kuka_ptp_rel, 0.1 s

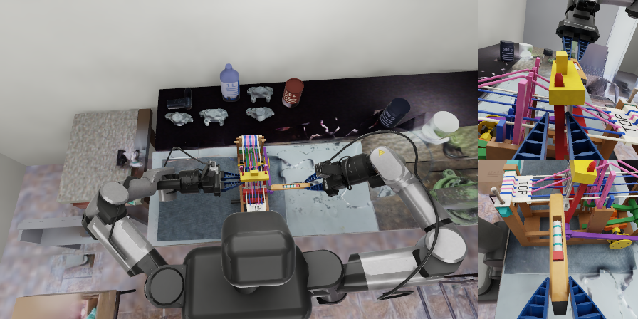R joints -78 -110 74 -104 28 -72 4, 299 -248 199, -1 71 -71, 100 0 -1, 20. L joints 83 155 57 -103 51 -59 52, 339 -9 182, 1 -100 0, -97 -1 23, 18. Camera 21 -1 1133, 39 -1 -92, -6 -100 -2

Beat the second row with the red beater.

R: PTP_REL {A1 -1.00, A2 -1.16, A3 -1.20, A4 -4.84, A5 0.16, A6 2.59, A7 3.66}
R: GRIP(0.0)
L: PTP_REL {A1 -0.09, A2 -0.43, A3 -0.39, A4 0.26, A5 -0.53, A6 -0.78, A7 -0.41}
L: GRIP(24.9)
